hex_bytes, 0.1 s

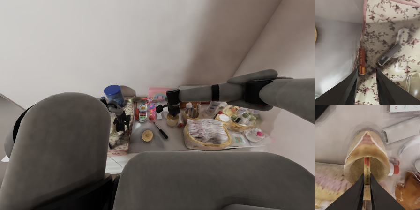R 118 504 395, 20 98 2, -9 0 100, 9. L -208 568 317, 15 93 -34, -96 6 -26, 29. Base. Camera 604, 0 72 70, 100 -1 0

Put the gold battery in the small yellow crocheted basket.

81480184D800800800EE88227D986382181A818AAD800800800
